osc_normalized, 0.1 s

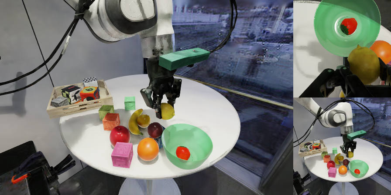R 537 -205 154, -1 -20 -98, -99 14 -2, 48. Camera 253 -419 400, 60 63 -48, 72 -69 -1

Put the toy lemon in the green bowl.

[0.004, -0.082, -0.005, -0.018, 0.004, 0.005, 0.84]
